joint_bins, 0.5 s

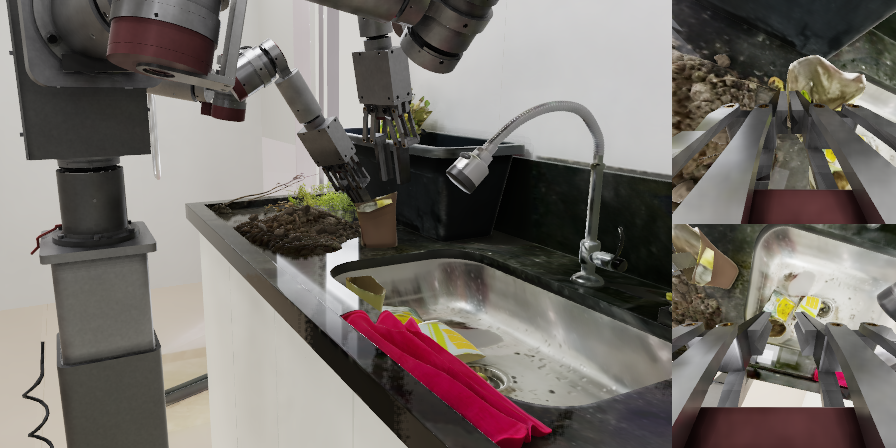R joints -14 69 50 -92 63 123 54, 403 -192 182, 20 6 -98, 24 -97 -1, 28. L joints 7 109 -2 -62 -49 92 -120, 462 23 83, 55 3 -83, 34 -92 19, 3. Camera -83 -1011 326, 41 88 -24, 91 -42 0

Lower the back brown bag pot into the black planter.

128 128 128 128 128 128 128 88 114 126 135 124 111 126 124 1
